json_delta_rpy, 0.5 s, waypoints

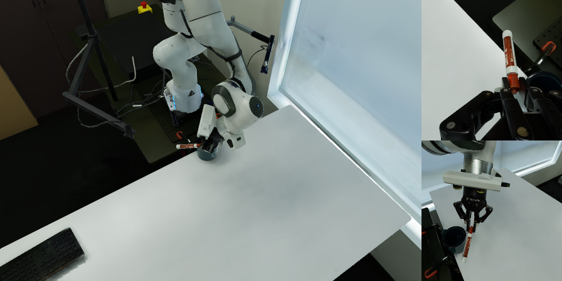R 336 -117 186, -42 -38 -83, -74 67 7, 18. Camera 1019 -500 1237, -52 32 -79, 54 84 -1

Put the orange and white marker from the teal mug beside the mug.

{"arm": {"position": {"x": 34.5, "y": -83.4, "z": -123.9}, "rotation": {"roll": -16.5, "pitch": 10.1, "yaw": -13.3}, "grip": 0.01}}
